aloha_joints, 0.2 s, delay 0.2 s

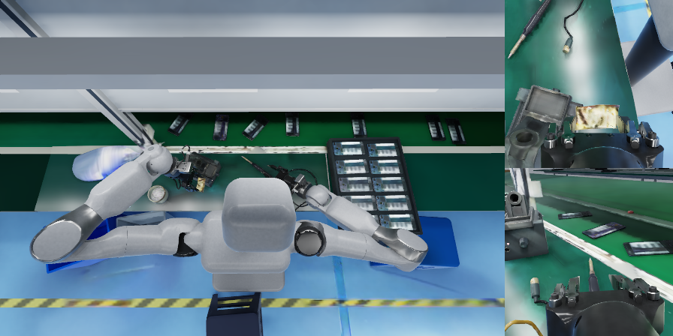R joints -129 10 61 140 55 -5 -4, 335 -90 74, 56 72 -42, 79 -62 0, 45. L joints 54 35 -26 -132 -56 15 62, 245 216 137, -5 -30 -95, -99 15 1, 57. Camera -36 -21 1188, 32 0 -95, -1 -100 0
[0.943, 0.606, -0.455, -2.308, -0.979, 0.267, 1.078, 0.65, -2.258, 0.176, 1.071, 2.440, 0.958, -0.081, -0.065, 0.51]

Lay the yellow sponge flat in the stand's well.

[1.146, 0.648, -0.659, -2.242, -0.990, 0.209, 1.079, 0.60, -2.258, 0.176, 1.071, 2.440, 0.958, -0.081, -0.065, 0.51]
